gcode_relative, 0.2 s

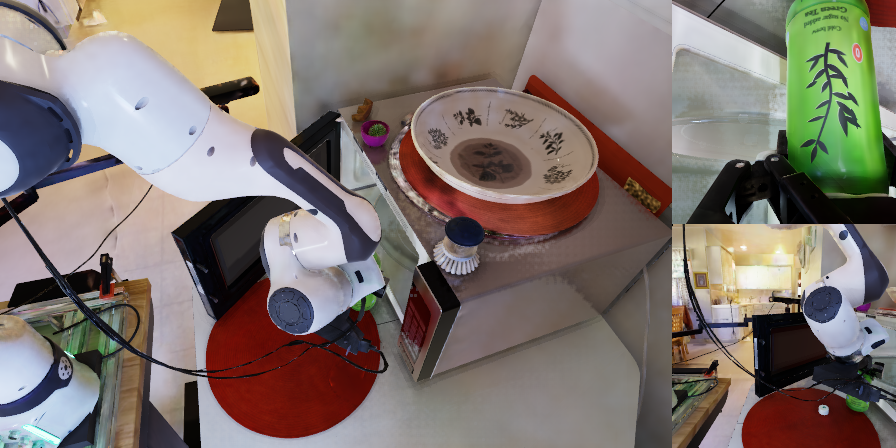R 608 97 124, 53 56 -64, -72 69 0, 64. Camera 414 -394 851, 17 64 -74, 97 -26 0

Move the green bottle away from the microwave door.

G91 G1 X-2.0 Y-2.0 Z20.3 A0.0 B0.0 C0.0 S24.0
